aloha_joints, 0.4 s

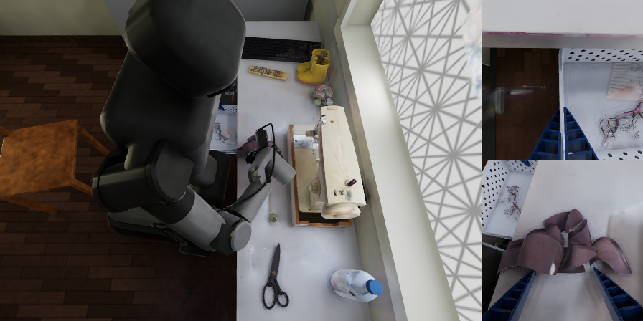R joints -36 -18 60 -85 123 -62 36, 204 114 17, -20 51 -83, 93 37 0, 80. L joints 52 42 -17 -94 -47 -2 0, -9 377 -65, 43 -2 -90, 15 -98 10, 3. Camera 194 -336 980, -6 39 -92, 99 15 0
[0.910, 0.740, -0.298, -1.637, -0.818, -0.032, 0.004, 0.03, -0.629, -0.313, 1.055, -1.492, 2.147, -1.079, 0.630, 0.79]

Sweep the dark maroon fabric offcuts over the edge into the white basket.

[0.910, 0.740, -0.298, -1.637, -0.818, -0.032, 0.004, 0.00, -0.651, -0.306, 1.079, -1.473, 2.128, -1.057, 0.629, 0.79]
